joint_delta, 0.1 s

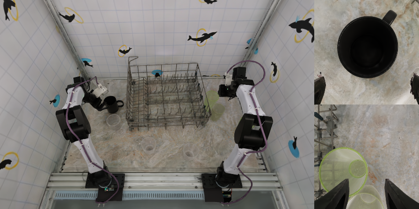R joints -10 105 93 -48 -9 -5, 457 -360 188, 52 6 -85, -2 -100 -8, 41. L joints 17 117 97 -57 26 61, 441 374 121, 33 -35 -87, -71 -71 2, 96. Camera -171 15 971, 57 2 -82, 0 -100 -2

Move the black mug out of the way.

R507525454573507511499 L495508438585496488500
